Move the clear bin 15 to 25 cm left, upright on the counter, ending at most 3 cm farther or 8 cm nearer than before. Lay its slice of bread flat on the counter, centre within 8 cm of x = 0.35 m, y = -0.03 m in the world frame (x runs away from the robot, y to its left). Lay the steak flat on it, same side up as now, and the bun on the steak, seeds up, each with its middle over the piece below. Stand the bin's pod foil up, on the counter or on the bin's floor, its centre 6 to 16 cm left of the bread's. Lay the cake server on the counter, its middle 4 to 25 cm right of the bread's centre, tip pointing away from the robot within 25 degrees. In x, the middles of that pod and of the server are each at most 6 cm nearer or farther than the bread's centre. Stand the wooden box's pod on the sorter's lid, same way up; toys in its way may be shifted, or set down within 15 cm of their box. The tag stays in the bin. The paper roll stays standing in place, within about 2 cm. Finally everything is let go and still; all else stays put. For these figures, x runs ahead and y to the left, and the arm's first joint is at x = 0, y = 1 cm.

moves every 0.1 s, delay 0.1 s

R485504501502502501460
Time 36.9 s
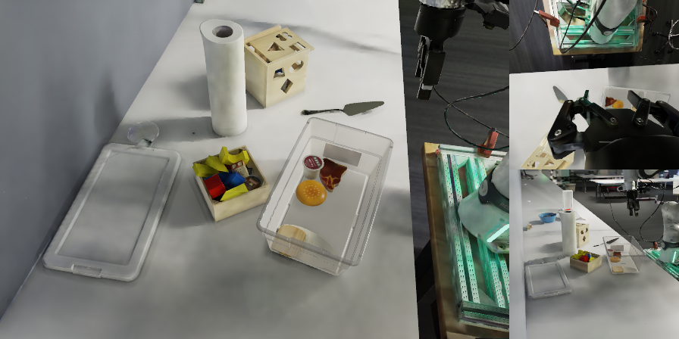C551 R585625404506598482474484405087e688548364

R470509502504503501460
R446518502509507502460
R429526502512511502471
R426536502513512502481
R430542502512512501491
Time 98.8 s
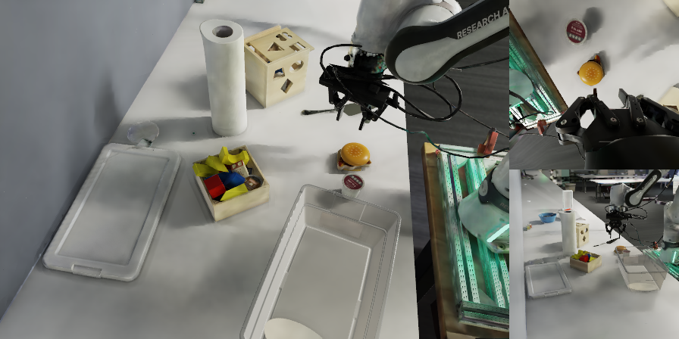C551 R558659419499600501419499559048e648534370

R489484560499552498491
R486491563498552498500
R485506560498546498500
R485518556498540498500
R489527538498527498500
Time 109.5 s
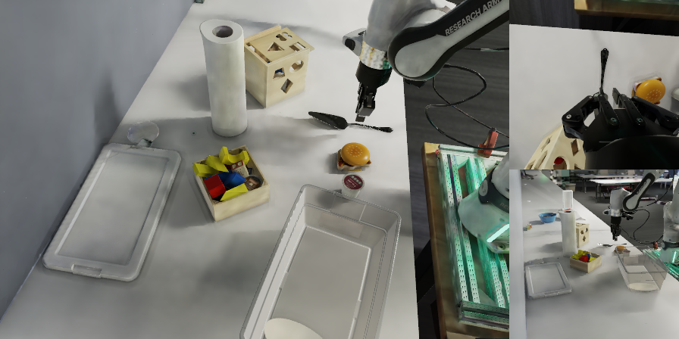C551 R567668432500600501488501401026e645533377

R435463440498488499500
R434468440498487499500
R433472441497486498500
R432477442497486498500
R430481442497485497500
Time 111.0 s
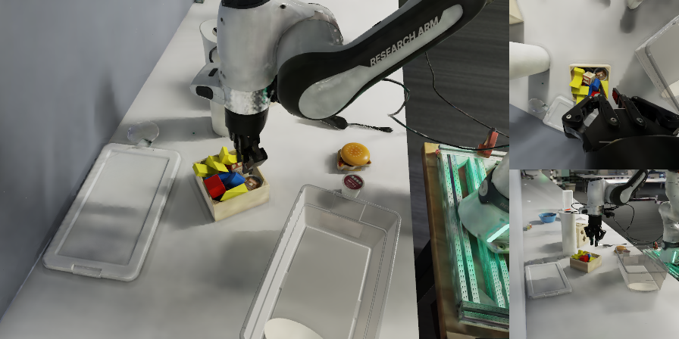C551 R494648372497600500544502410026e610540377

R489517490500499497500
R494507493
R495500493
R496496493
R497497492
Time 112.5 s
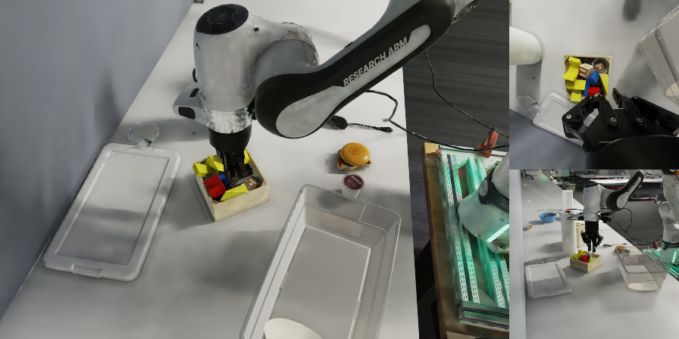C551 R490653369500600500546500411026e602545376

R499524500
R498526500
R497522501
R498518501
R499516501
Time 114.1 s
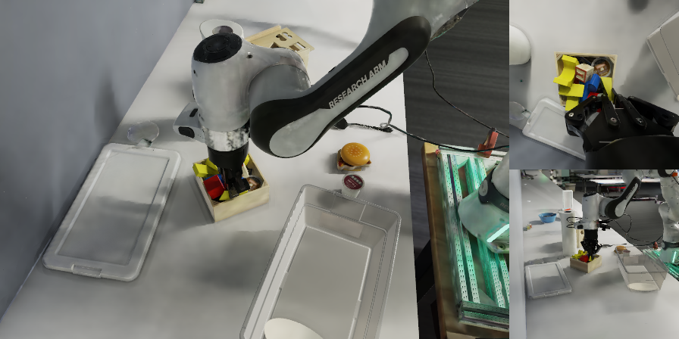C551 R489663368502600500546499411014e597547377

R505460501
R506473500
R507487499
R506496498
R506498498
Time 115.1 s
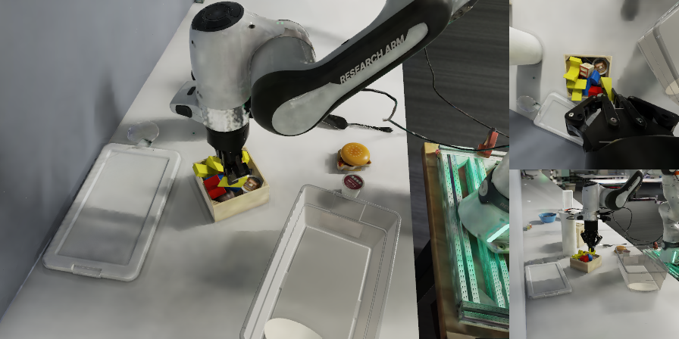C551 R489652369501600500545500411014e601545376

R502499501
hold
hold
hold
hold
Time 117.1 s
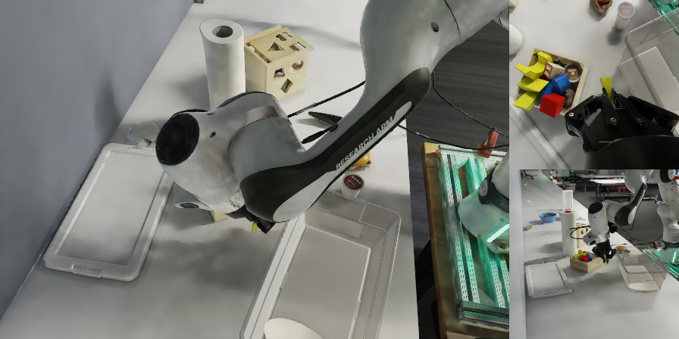C551 R505668354533592524566496425014e588555368

R487518502504502503490
R488514501504502503490
R489511501504502503490
R490509501504502503490
R490507501504502503490
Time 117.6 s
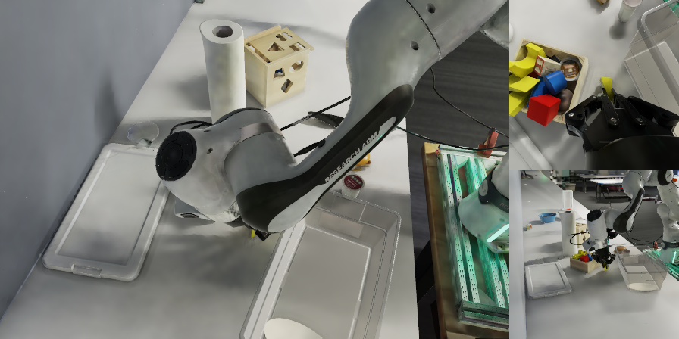C551 R504674354533591524565496424014e585558368

R490506501504502503490
R490505501503502503520
R490505501503502503520
R492505500503501502520
R494504500502501501510
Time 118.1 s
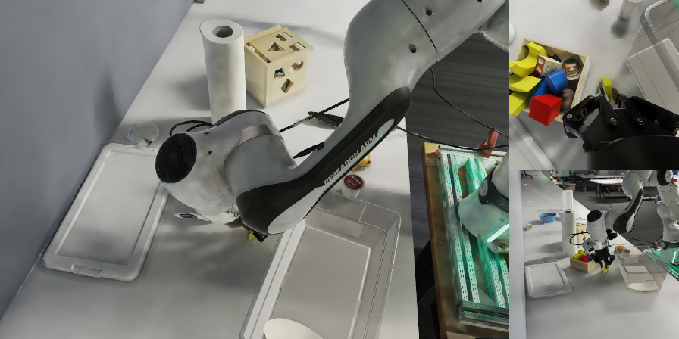C551 R503675355532591525564498424028e584559368

R497502499
R498501499
R500499499
hold
R502498500
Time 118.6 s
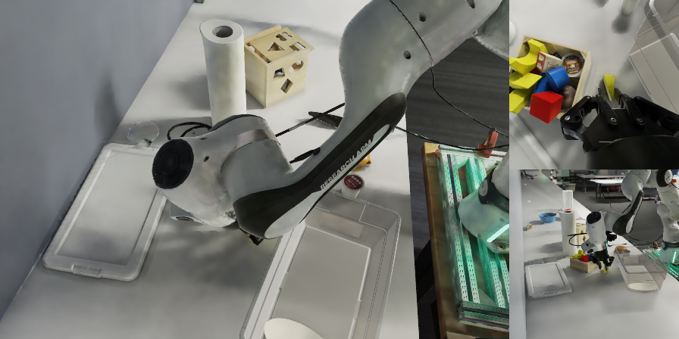C551 R501676354531591526564500423034e583560368

R502499501
R502499501
R502499501
R502499501
R502499501
R502499501
R502485501
R502471501
R500457506498508502500
R499447510496516505500
R499450518493528510520
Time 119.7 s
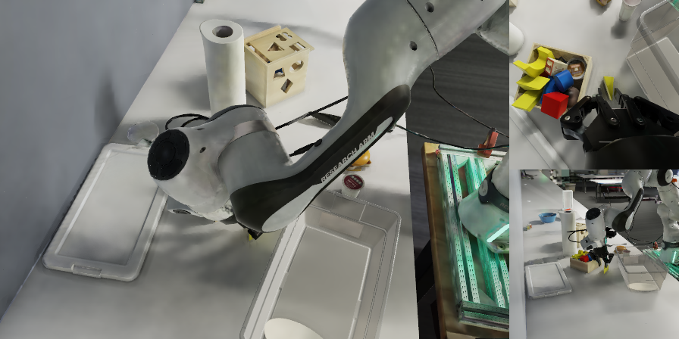C551 R500669355532591525561501421034e585558368

R499457525491537513520
R501468530491543516517
R501477531493545518507
R502482532495546519500
R503485532497546520500
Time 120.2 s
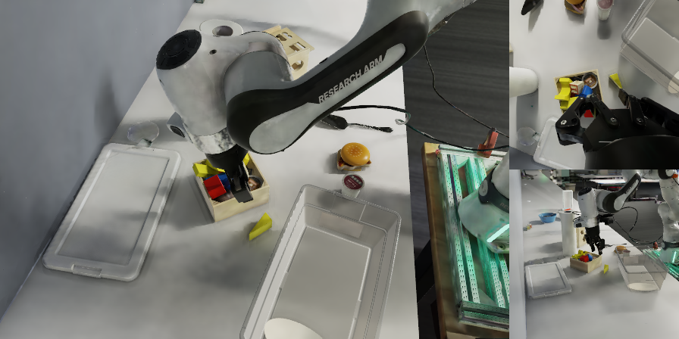C551 R496655367522597505517502402054e594549374

R504492531499542518500
R505498531500538516500
R506509519500526511500
R507517509499516507500
R507514501499509504500
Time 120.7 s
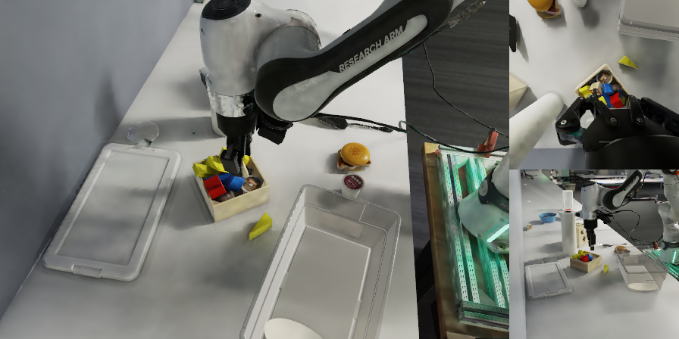C551 R495654379504600501471502404054e604543377

R505508498499505503500
R503502498499503503500
R502499498499502503500
R502499498
R503498498
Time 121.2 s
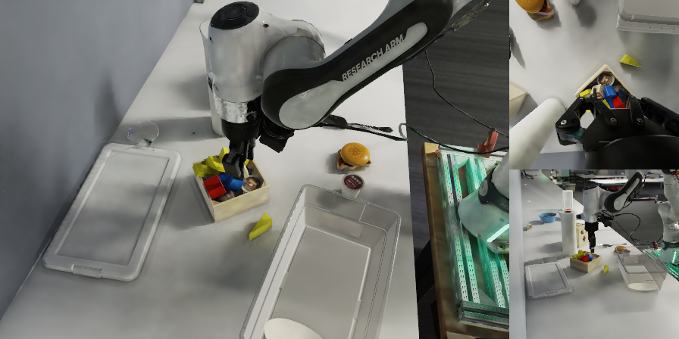C551 R495657379502600501466502406054e604543377

R503498498
R503498498
R502498498
hold
hold
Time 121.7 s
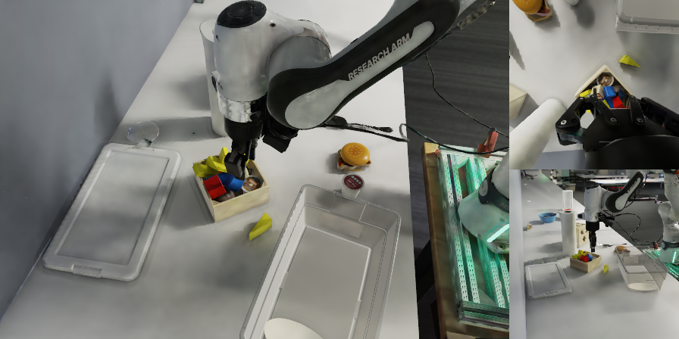C551 R496657379500600501465501406054e606542377

hold
hold
hold
hold
hold
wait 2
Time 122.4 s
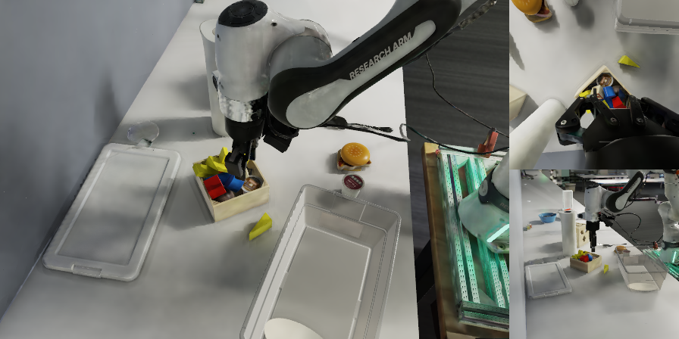C551 R496656379500600500465500406054e606542377

hold
R498511501
R496522501
R497529501
R497532501
R497528501
R497522501
R498518501
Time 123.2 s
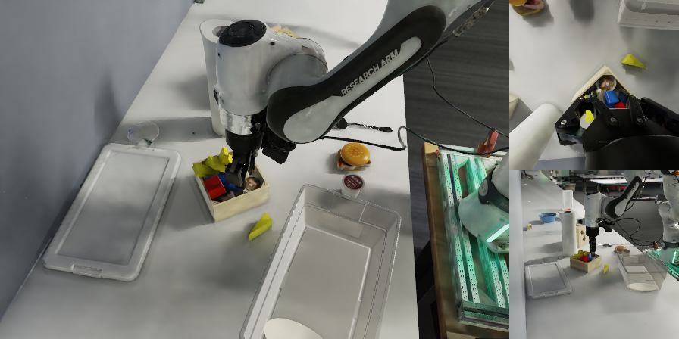C551 R496665379500600500465500406054e602544377

R498516501
R498517501
R498518501
R499513502
R499508502
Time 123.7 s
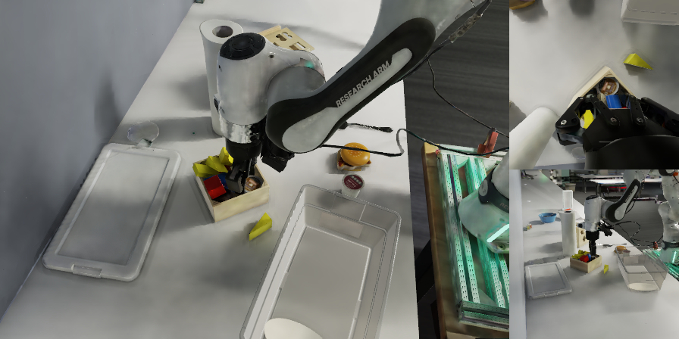C551 R496670378500600500465500406054e600546377

R499504502
R499502502
R500501501500499500464
R502501501500499500464
R502501501500499500467
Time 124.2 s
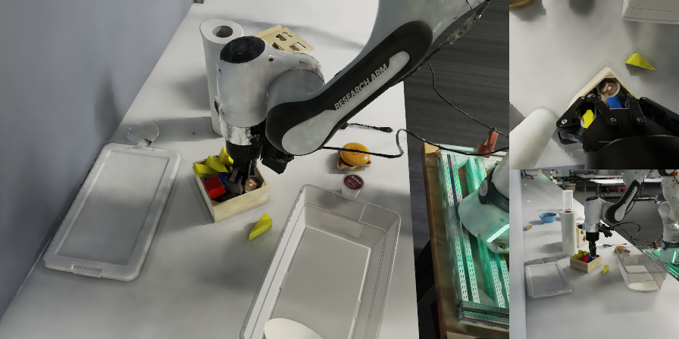C551 R496671379500600500465500406046e599546377

R502501501500499500476
R502501501500499499476
R502501501500499499476
R502495501
R502489501
R502480501
R502473501
R502458501
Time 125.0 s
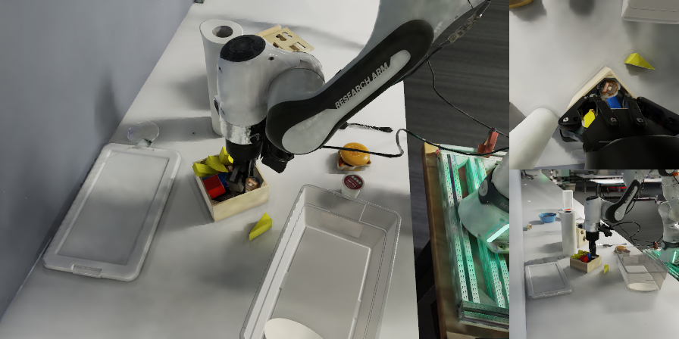C551 R496670379500600500465500406042e600546377

R502447500
R502444499
R502446499
R503463498
R502479498
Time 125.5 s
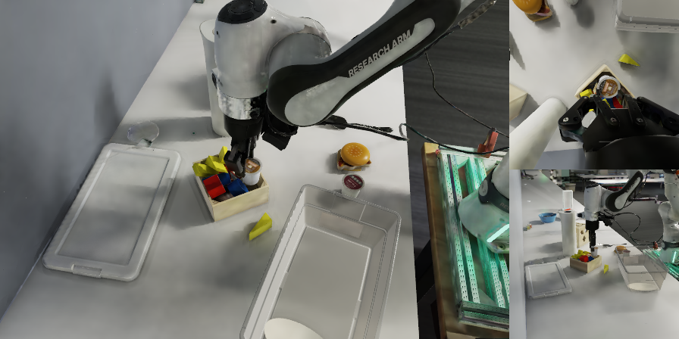C551 R496654379499600500465500406042e606542377

R502491498
R502496498
R501496498
R501496498
R500496498
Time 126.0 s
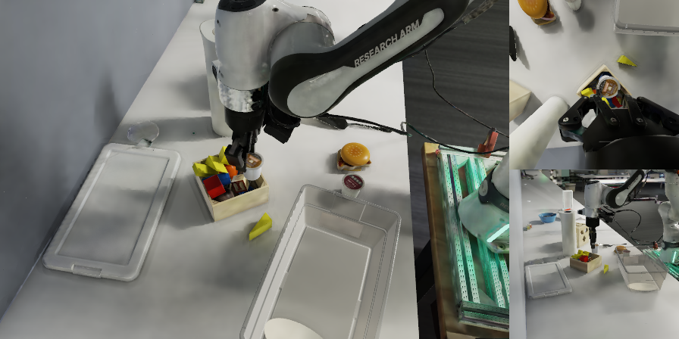C551 R496651379500600500465500406042e608541377

R499496499
R499498499
hold
hold
hold
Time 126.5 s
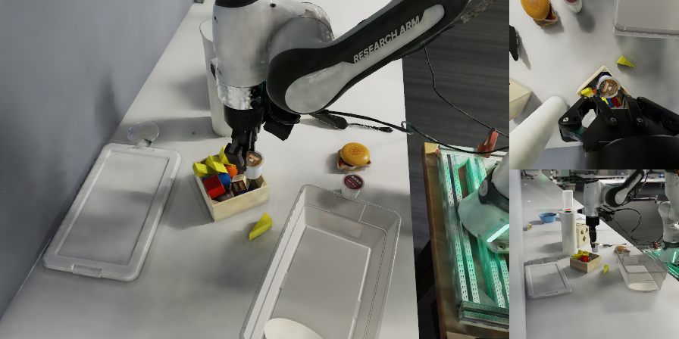C551 R496650379501600500466500406042e608541377

hold
R503494513500499500490
R507487526500498501490
R517479550500495501490
R527472568500493501490
R535468579500491501490
R541468582500489501490
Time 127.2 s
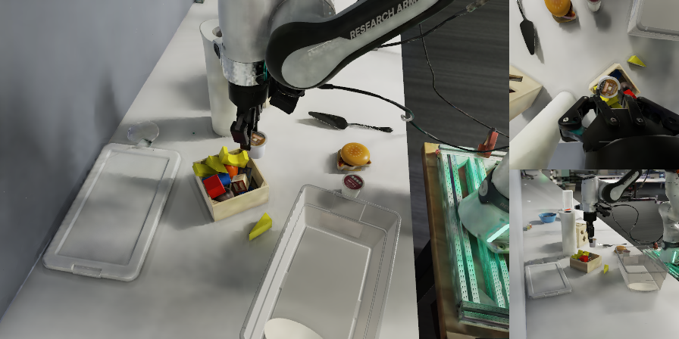C551 R499645393501600500471500404042e611540379

R542470580500487501490
R541473579500486501490
R535475579500485501490
R529477580500485501490
R520478582500485501490
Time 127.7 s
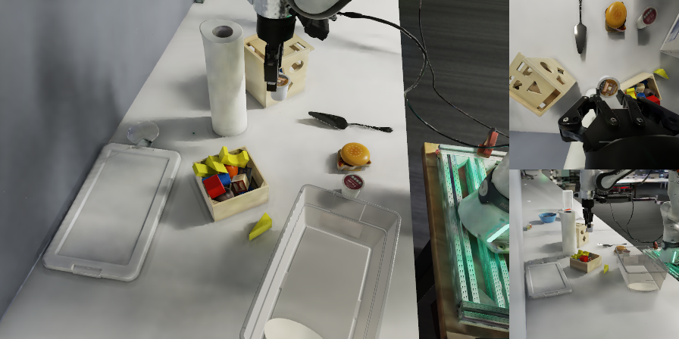C551 R512635426501600500488500401042e619537384

R512479585500485500490
R504482588500485500490
R498486591500486500490
R494493591500488499490
R493498591500489499490
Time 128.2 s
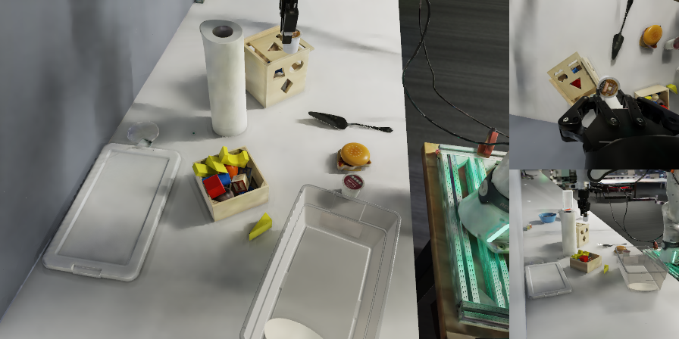C551 R519626458499600500507500400042e617539390

R492510572500492499490
R493519555501494499490
R493518532501497499490
R493511517
R494503509
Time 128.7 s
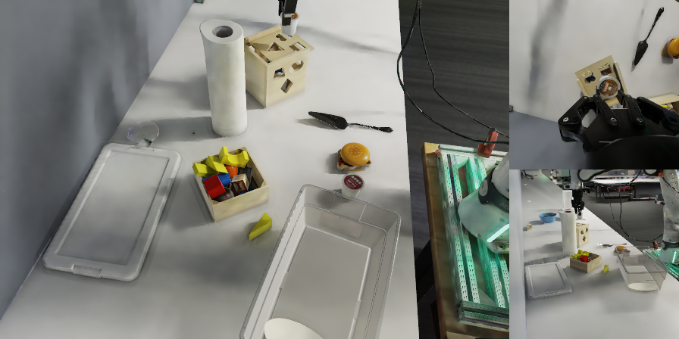C551 R519630479501600499516499401042e607546400

R496498507
R498498506
R498499505
R499500505
R500501504
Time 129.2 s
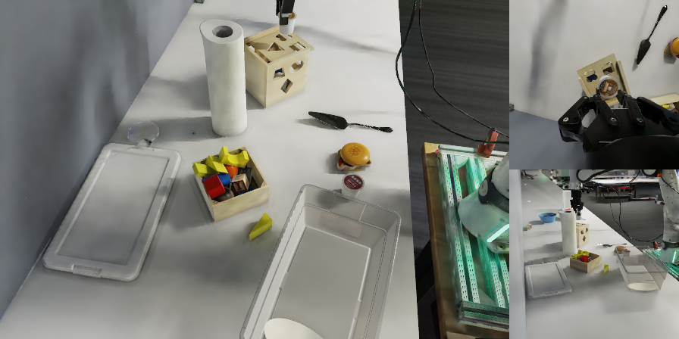C551 R518630480500600499516499401042e606547400

R500501503
R500501502
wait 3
R499510501
R498521501
R498526501
